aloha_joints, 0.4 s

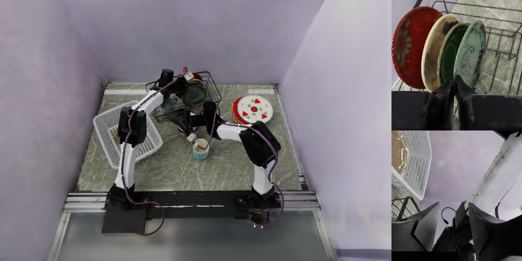R joints 36 111 63 45 -63 -100, 326 102 232, -17 99 -3, -14 1 99, 48. L joints -19 137 115 -9 27 27, 590 36 129, 58 -68 -46, -81 -56 -18, 5. Camera -178 3 969, 51 -2 -86, -1 -100 1
[-0.331, 2.390, 1.999, -0.155, 0.469, 0.473, 0.06, 0.629, 1.940, 1.097, 0.792, -1.103, -1.745, 0.52]

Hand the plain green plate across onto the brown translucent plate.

[-0.337, 2.341, 2.143, -0.305, 0.443, 0.519, 0.00, 0.629, 1.940, 1.097, 0.794, -1.103, -1.745, 0.53]
